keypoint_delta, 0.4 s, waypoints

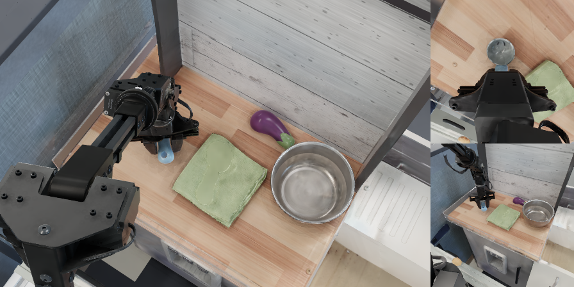R -74 742 316, -1 100 -2, 99 1 12, 21. Camera 778, 0 92 39, 100 0 0

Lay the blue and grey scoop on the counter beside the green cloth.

R535494458515500518471501494
